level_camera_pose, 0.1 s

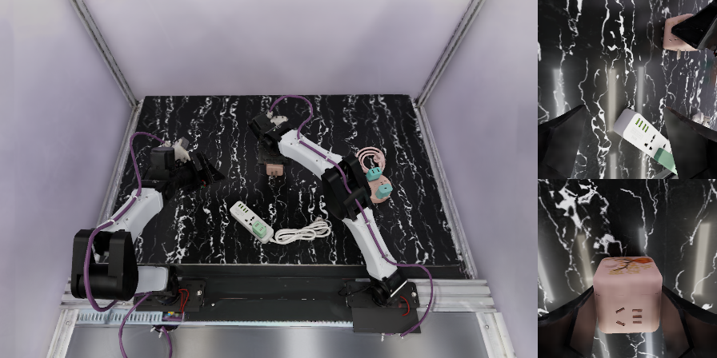R 7 913 595, 5 88 48, 100 -1 -7, 57. L -195 851 486, 48 62 62, 79 -62 1, 82. Camera 955, -1 87 50, 100 2 0
R502728399505588548600499493057 L451713372548562562579438501082

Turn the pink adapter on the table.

R502721398502589545600497502042
